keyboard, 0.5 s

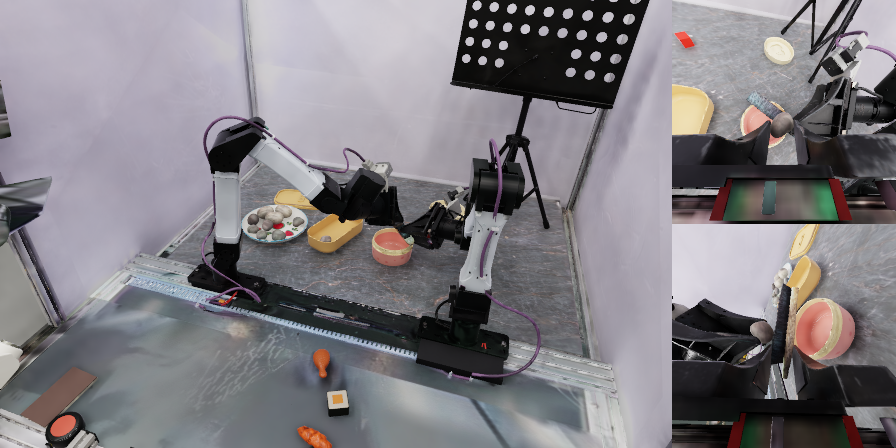R 195 708 1017, -79 16 59, 38 89 27, 32. L 159 670 1029, 63 35 69, 78 -31 -55, 35. Camera 817, 0 56 83, 100 0 0

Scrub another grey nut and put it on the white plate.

R> d1 r1 w1 x32 L> a4 w12 q2 l1 x35
